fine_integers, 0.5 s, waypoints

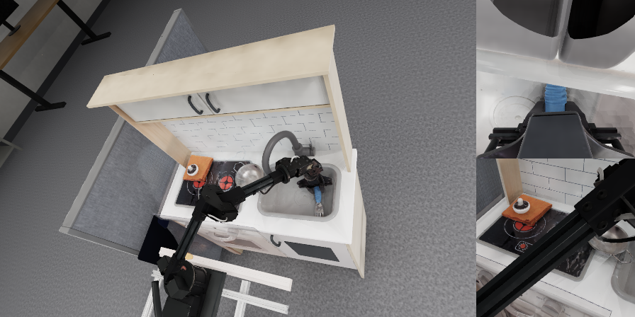R 358 -292 -45, 0 -1 -100, 20 -98 1, 23. Camera 16 -500 764, 41 49 -76, 26 -87 -42
35759,-29169,-4507,31208,3104,26,2263

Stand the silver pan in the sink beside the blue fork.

35507,-29149,-1735,31268,3092,-201,3144
